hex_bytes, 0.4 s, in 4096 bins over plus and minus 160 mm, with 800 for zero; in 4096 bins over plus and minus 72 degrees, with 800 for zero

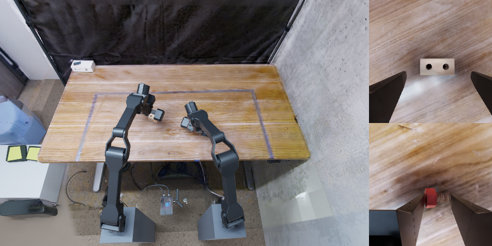R 102 956 544, 15 95 29, 91 -3 -41, 32. L -172 906 620, 15 92 35, 92 -1 -38, 86. Camera 980, 2 85 53, 100 -2 0

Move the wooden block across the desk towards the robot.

8347FB793873767545B2F7BA7F197880B80A801000
